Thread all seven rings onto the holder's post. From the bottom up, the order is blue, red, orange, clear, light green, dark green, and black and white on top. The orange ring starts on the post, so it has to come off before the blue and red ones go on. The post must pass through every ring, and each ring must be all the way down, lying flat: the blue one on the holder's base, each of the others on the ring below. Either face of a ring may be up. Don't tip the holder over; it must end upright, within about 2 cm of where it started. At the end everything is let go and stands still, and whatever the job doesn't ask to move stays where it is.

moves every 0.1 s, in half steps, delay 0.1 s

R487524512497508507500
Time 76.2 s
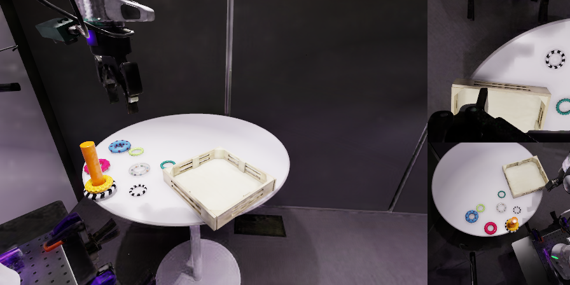C529 R449549367500600500429500571088e361464288

R472550522494518515500
R465560529495522518500
R460574538494526521500
R458578542494528521500
R462576543494528521500
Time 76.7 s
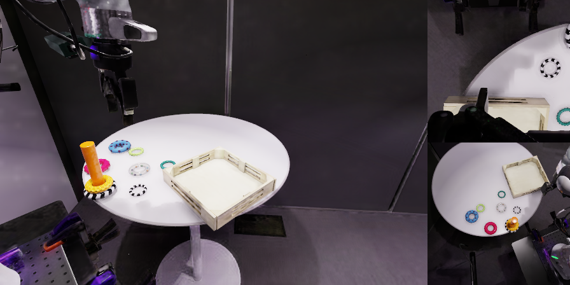C529 R444558370490599496437496578088e366462292

R461580545494530521500
R460582547494530521500
R461578545494530521500
R459580544492530521500
R459580544492532521500
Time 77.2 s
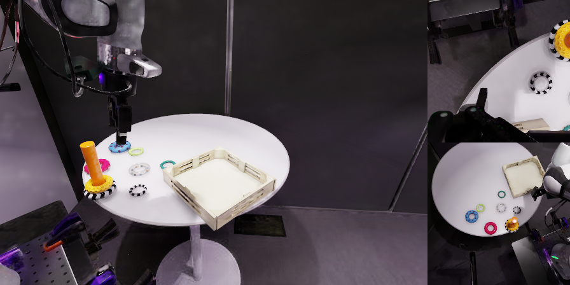C529 R436573376475597495452493587088e375459301

R461576545492530521500
R461580545494530521500
R460582547494530521500
R463578546494530521500
R460578547492530521500
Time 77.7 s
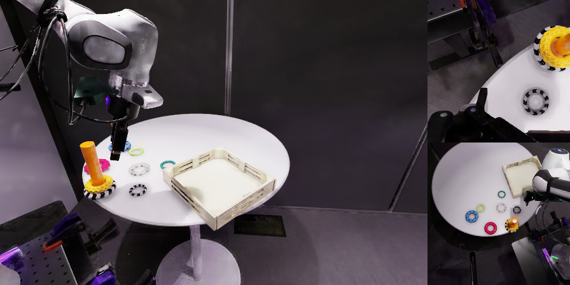C529 R428589382460592496470491595088e386459313

R462580549491532522500
R463574550492530521500
R465578551491530522500
R465580553491532522500
R465578551492530521500
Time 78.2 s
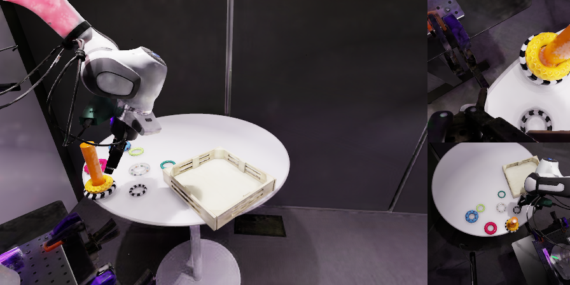C529 R421601388449586499486493599088e395462323

R465580553491530522500
R465576551490530520500
R468570550491528518500
R477556543492522514500
R479546537496518511500
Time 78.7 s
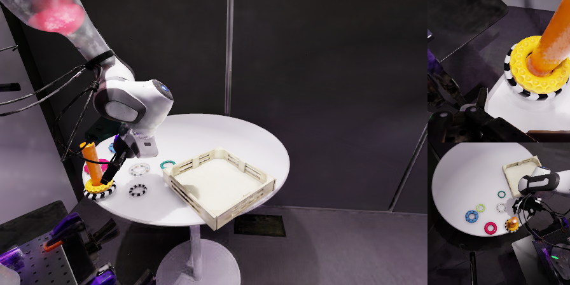C529 R413615394438578504502497600088e406467335

R483536534496516509500
R484530530497514507500
R485526527498512506500
R486522525499510504500
R487520523497508501500
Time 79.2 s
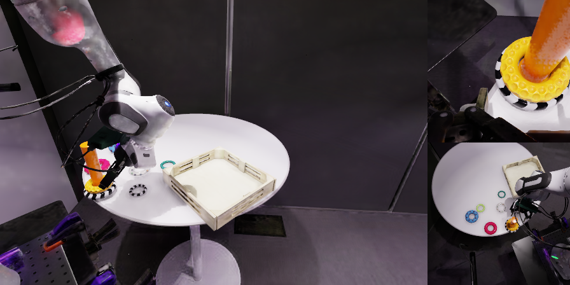C529 R410620396435575506508499600088e410471340

R488518521499508502500
R489516522499508502500
R490516520499508502500
R495512519499508502500
R495508518500506500500
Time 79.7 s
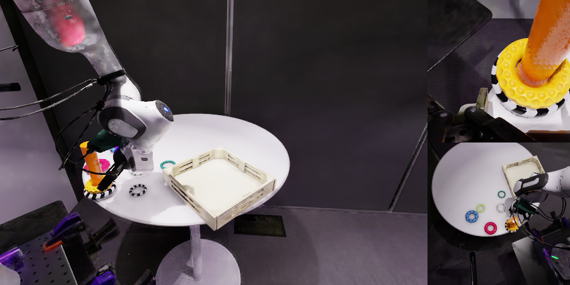C529 R408622397434574507510500599088e411472342

R498504516
R499502515
R501502515
R499502515
R499502513
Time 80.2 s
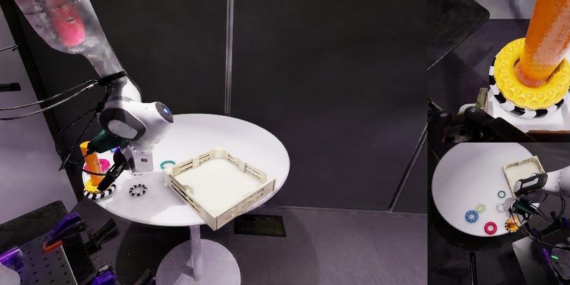C529 R408623398434575508511499599088e411473343

R499502508
hold
hold
hold
hold
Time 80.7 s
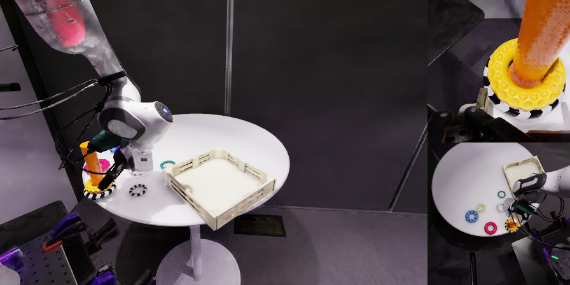C529 R408623399434575509512499599088e412473343

hold
R490510498
R484518498
R477524498
R480522497
R479516494
R481510495
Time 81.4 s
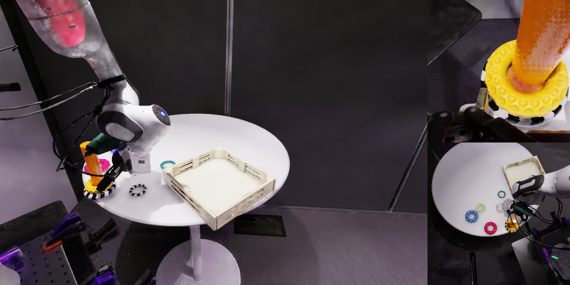C529 R405626400434575508513501599088e412475345

R479506494
R484504492
R482502491
R482500491
R481500493
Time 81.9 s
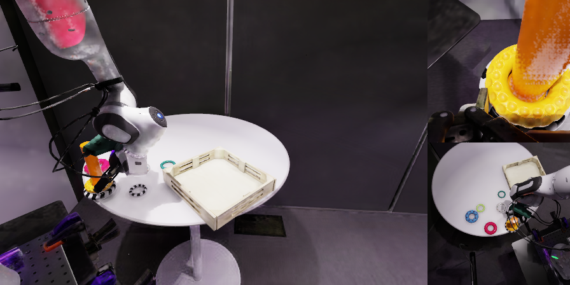C529 R403627401434574508513501599088e412475346

R484498492
R489498489
R494498489
R497498490
R497496490
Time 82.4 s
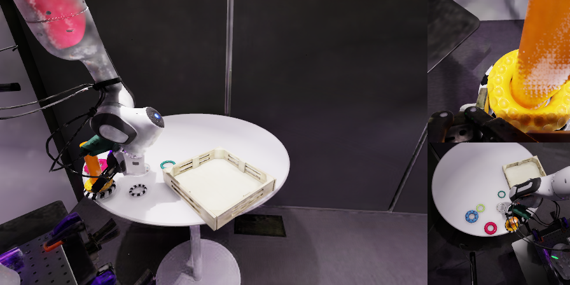C529 R401628401434574508513501599088e411475346

R497496490
R497496490
R499496491
R500494494
R500494496
R501494498
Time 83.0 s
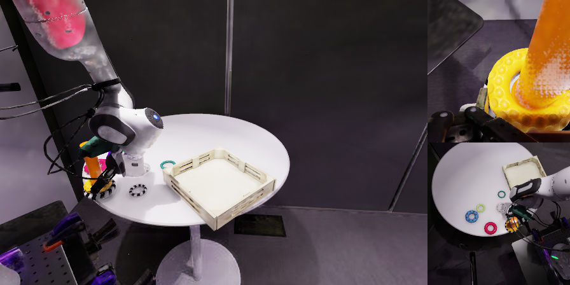C529 R401628400434575508512500599088e411475346

R500494500
R502498501
hold
hold
hold
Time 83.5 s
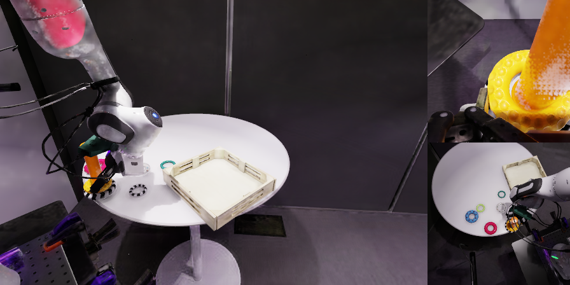C529 R401627399434575509512499599088e411474345

hold
R500502500497500501460
R500502500497500501460
R500502500497500501460
R500502500497500501460
R500502500497500501460
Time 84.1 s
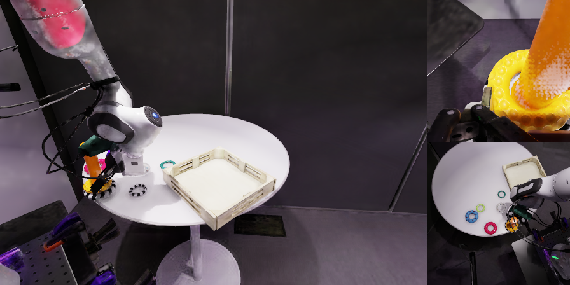C529 R401627400434575509512499599081e411474345

R500502500497500501460
hold
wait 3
R500464500
R500426500
R501388498
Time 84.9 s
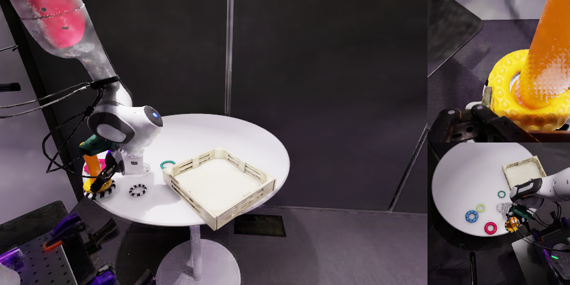C529 R400625400434574508513501599079e409472343

R501360496
R503344493
R501340485
R499344480
R498348478
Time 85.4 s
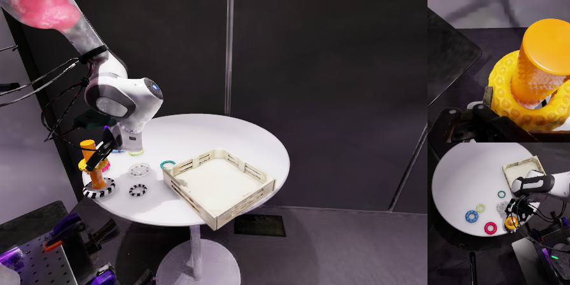C529 R401599403433574508512501599079e398464330

R499362476
R500374477
R503370482501500496460
R506362490501500498460
R523390518501500498460
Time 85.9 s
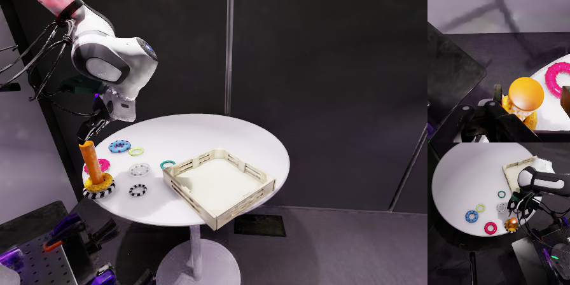C529 R401576402433574508512501599054e388460318

R500500500500500500460
R500500500500500500460
R493516491499498502460
R498506499502498501466
R501498503503498497476
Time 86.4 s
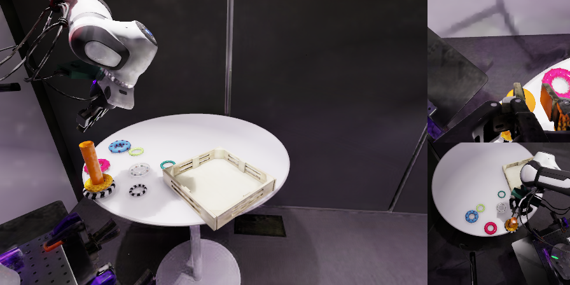C529 R401574402432573507513502599009e386459316

R503496503503498497487
R503496503
R503496503
R503496503
R506500500503498497540
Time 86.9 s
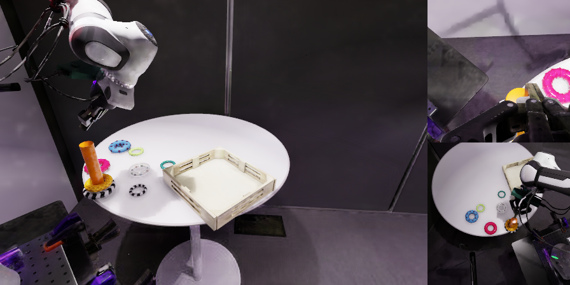C529 R401574402432573507513502599002e386459316

R510504497503498497540
R513508494503498499540
R516510491503500499540
R521528489503500499540
R524544488503498499540
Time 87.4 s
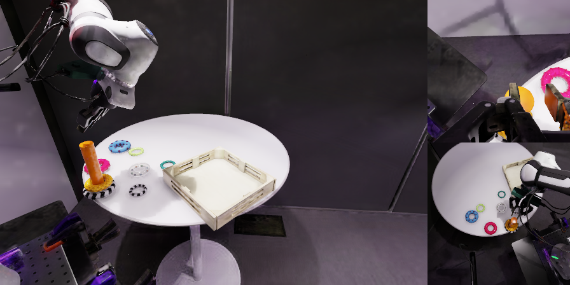C529 R402575402433574508513501599048e388460317

R523574490503498499540
R521596489503498499536
R519610490503498499527
R516614491502498501517
R515614495502498501507
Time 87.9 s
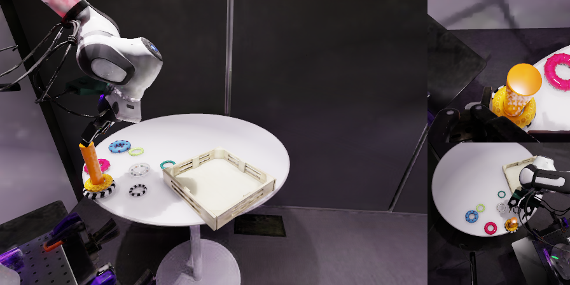C529 R406588401435575508512500599089e392461322

R513612499
R512612502
R509606505
R508596507505502504500
R506580511505502504500
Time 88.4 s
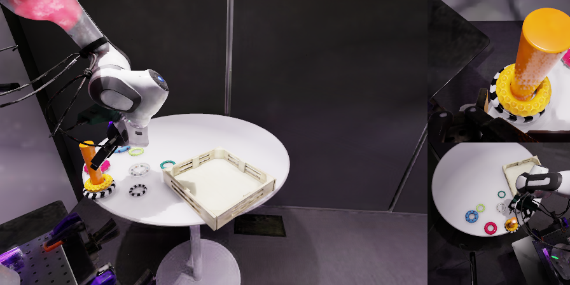C529 R408607399435576506510501599089e402465332

R501566513506502502500
R499556515506504502500
R495546513506504502500
R493540512
R493534512
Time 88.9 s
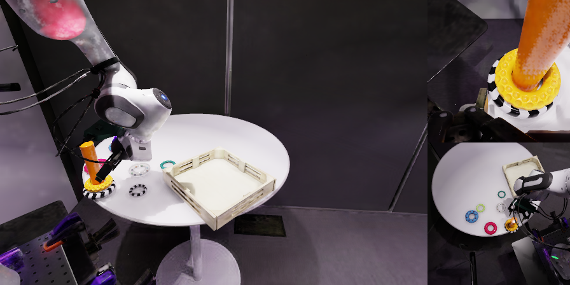C529 R408616399435575507511500599089e407469338

R493532512
R494530510
R494530510
R494530510
R495524509
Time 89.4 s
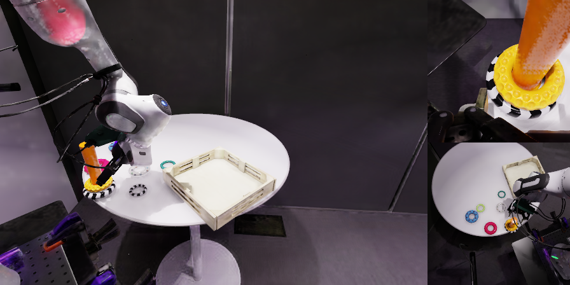C529 R408620399434575507511500599089e409471341

R495520509
R496514509
R496512509
R496510509
R495510509
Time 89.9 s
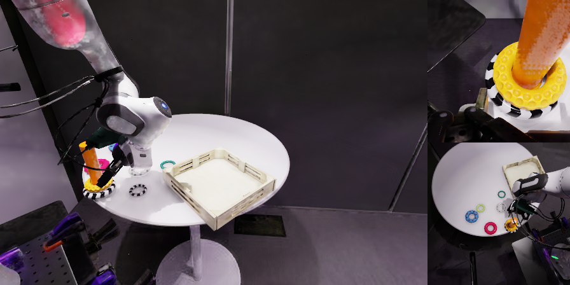C529 R408621400434575508511499599089e410472342

R496510505
R497508503
R500506500
R500502500
hold
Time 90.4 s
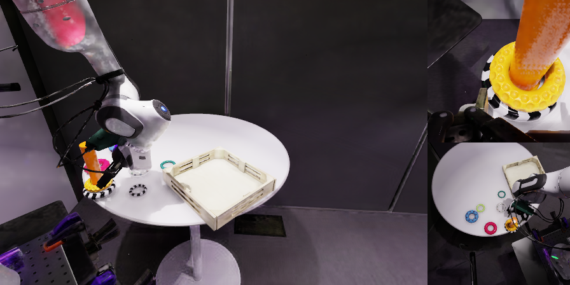C529 R407622400434575509512498599089e411473343

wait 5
R492510499
R485520501498500499500
R481530499
R482528497
R479524498
R479516498
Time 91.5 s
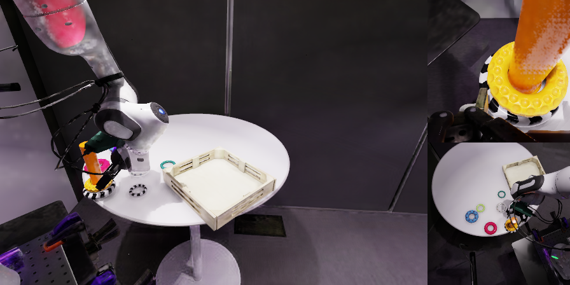C529 R404626401434575509512499599089e411474345

R479512498497500501500
R484508498
R482506497
R481504499
R479504498
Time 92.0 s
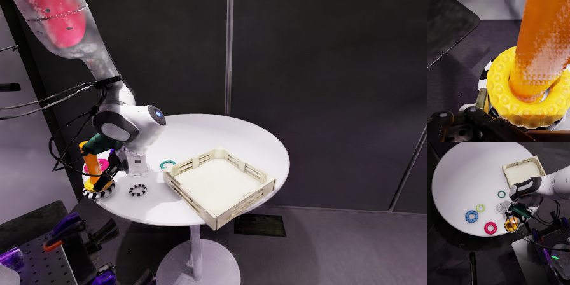C529 R402626402434574508512499599089e411475346

R482504495
R488504493
R492502493
R494502493
R494502493
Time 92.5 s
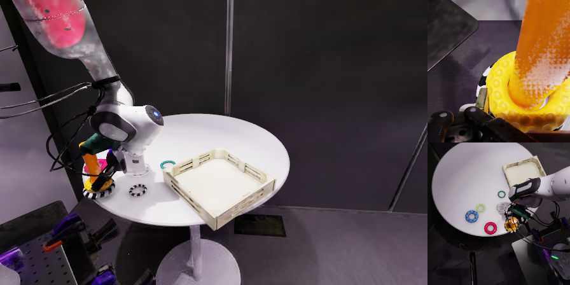C529 R400627402434575508511499599089e411475346

R494502493
R495500496
hold
hold
R502496501
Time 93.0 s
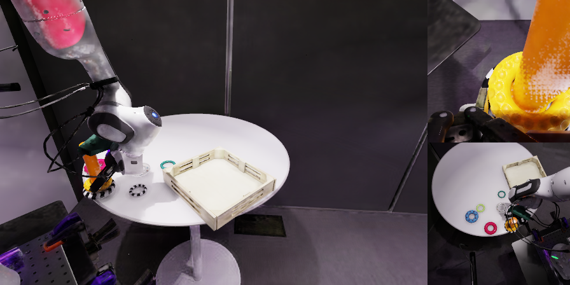C529 R399627401434575508512500599089e410475346

R502496501
R502496501
R502496501
R502496501
R502496501
R502496501
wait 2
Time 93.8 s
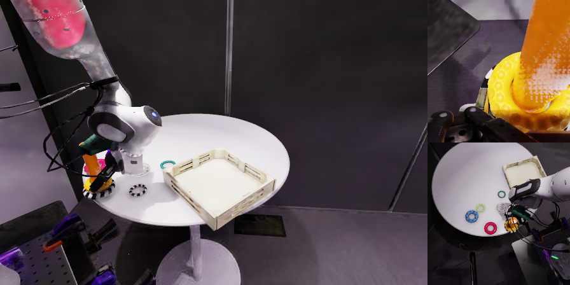C529 R400627401434575508512500599089e410475346

hold
hold
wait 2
R499500497500500500460
R499500497500500500460
R499500497500500500460
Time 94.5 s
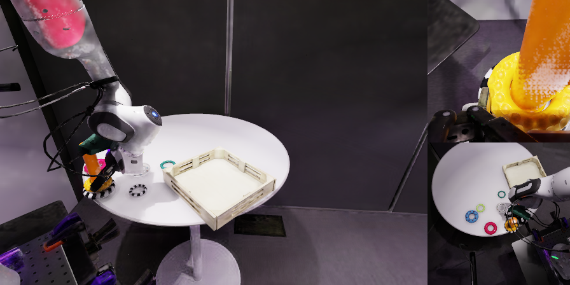C529 R400627401434575508512500599082e410474346

R499502497500500500460
R501502498500500500460
R500502500500500500460
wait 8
R500462500
R500424500
R500386500
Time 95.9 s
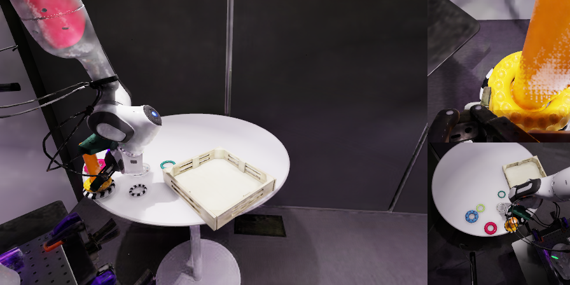C529 R400625402434575509513500599082e408472343

R499358497
R500344489
R499342485
R499346480
R500352478
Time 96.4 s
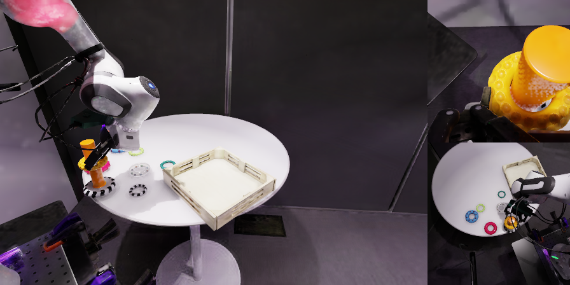C529 R400601404434574510513499599082e398464331

R502364479
R502374479
R506368485
R508358490
R527386519
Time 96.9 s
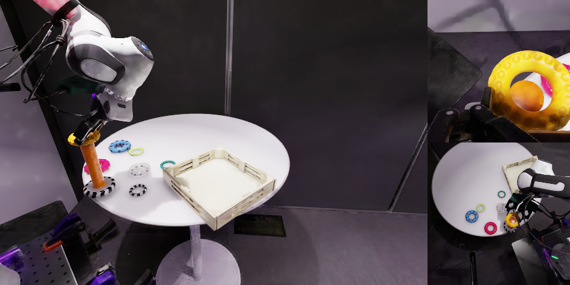C529 R399579403434575510514499599082e387460318

R543418544
R555452562
R545478550494494504490
R550492558493494506490
R556500567493494506490
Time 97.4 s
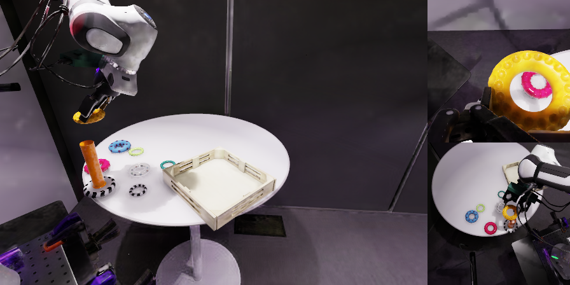C529 R406568413436576512514497599082e388460319

R564500578494494504490
R555498564492494503490
R555506564492494503490
R555512568492494503490
R560516577494494504490
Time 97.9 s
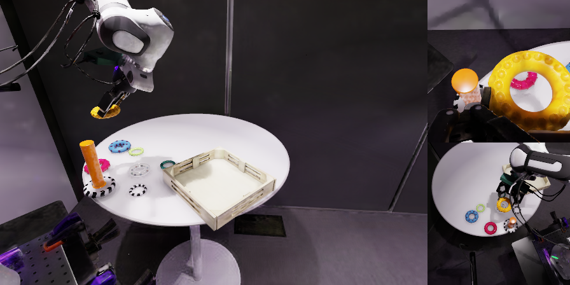C529 R414569425436576512515497599082e397463328

R551514563494494504490
R549528562492494503490
R550542560492494503490
R552552565493494502490
R543546555493494502490
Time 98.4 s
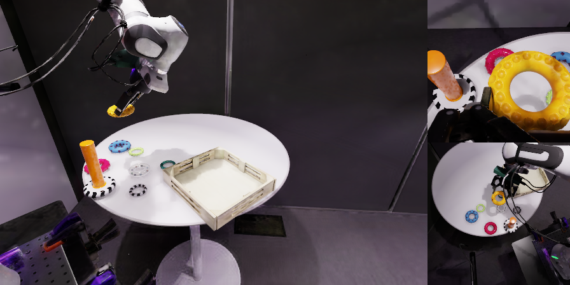C529 R421574435435575512515497599082e405468337

R540558552493494502490
R538568551494494500490
R539580554494494500490
R532570545494494498490
R532578545495496496490
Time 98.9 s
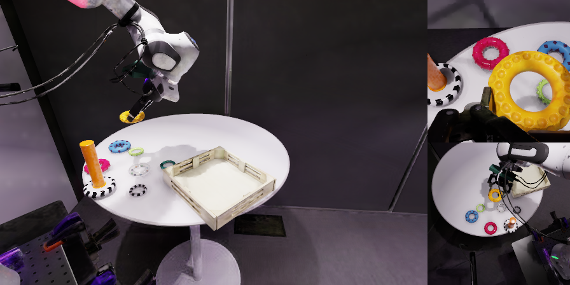C529 R426584442433573511514498599082e413476346

R535586543495496496490
R537594544498494495490
R531578538498494495490
R532584538498494495490
R532588538498492495490
